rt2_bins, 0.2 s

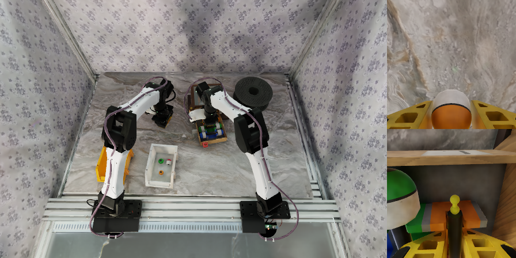R 420 -83 34, 9 2 -100, 98 20 9, 10. L 403 128 45, -3 -8 -100, 92 -40 0, 29. Camera -138 -15 952, 49 1 -87, 1 -100 0

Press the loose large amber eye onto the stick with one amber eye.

0 128 128 130 128 128 128 255 134 112 131 109 112 125 204
